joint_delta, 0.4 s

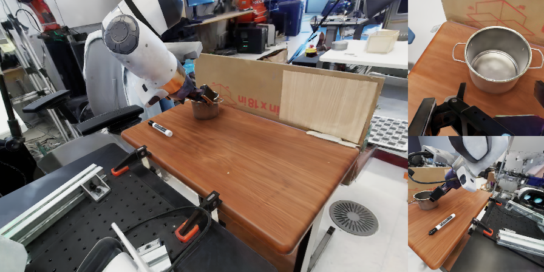R joints 62 34 -42 -132 148 150 44, 563 162 71, 65 30 -70, 41 -91 -1, 85. Camera 168 -351 356, 53 66 -54, 73 -67 -11

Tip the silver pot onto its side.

R464598536590506497540500
